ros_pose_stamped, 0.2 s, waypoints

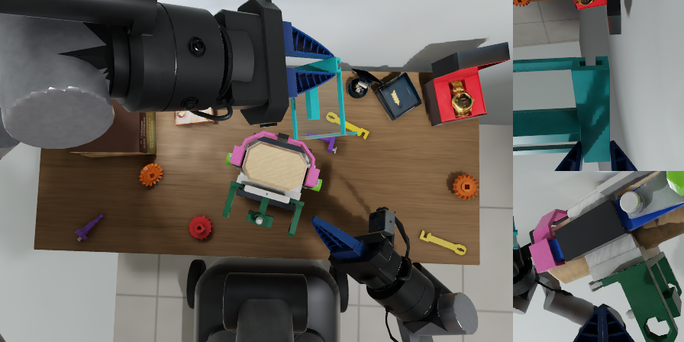R 243 -76 281, 61 75 27, -23 49 -84, 0. L 439 -58 459, 17 -79 -59, 98 10 14, 17. Camera 292 5 858, 6 4 -100, 1 -100 -4
right_pose: {position: {x: 0.2433, y: -0.0756, z: 0.2808}, orientation: {x: -0.502, y: 0.338, z: -0.070, w: 0.793}}
right_gripper: {position: 0.0000}
left_pose: {position: {x: 0.4389, y: -0.0581, z: 0.4593}, orientation: {x: 0.622, y: 0.641, z: -0.250, w: 0.374}}
left_gripper: {position: 0.0169}

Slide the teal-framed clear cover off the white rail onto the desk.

right_pose: {position: {x: 0.2433, y: -0.0756, z: 0.2809}, orientation: {x: -0.502, y: 0.338, z: -0.071, w: 0.793}}
left_pose: {position: {x: 0.4593, y: -0.0301, z: 0.4458}, orientation: {x: 0.593, y: 0.664, z: -0.252, w: 0.379}}
left_gripper: {position: 0.0036}
